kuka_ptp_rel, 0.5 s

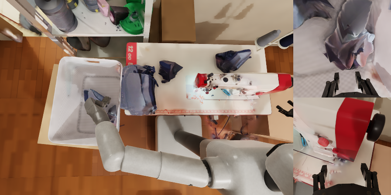R joints -53 24 57 -117 24 23 58, 267 -437 183, 77 31 -56, 38 -93 1, 72. L joints 77 103 -20 -60 -57 40 -48, 162 665 9, -30 3 -95, -24 -97 4, 36. Camera 199 430 1008, 13 -5 -99, 0 -100 5

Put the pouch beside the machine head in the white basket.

L: PTP_REL {A1 -43.88, A2 4.01, A3 26.72, A4 -7.63, A5 17.09, A6 4.78, A7 -20.46}
L: GRIP(46.7)
